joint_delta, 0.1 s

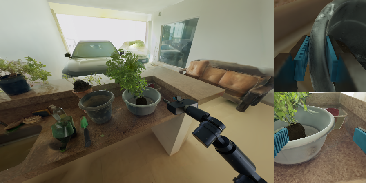R joints 133 -82 48 105 -3 -66 -145, 669 -243 239, 93 28 -25, 29 -96 0, 80. L joints -100 -37 13 -45 -27 56 11, 250 1116 24, 46 61 -64, 89 -34 31, 18. Torso joints 556. Base. Camera 144 0 618, 86 -1 -51, -1 -100 0

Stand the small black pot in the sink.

R500500500500500500500501 L501497499515494484509482 B500500500
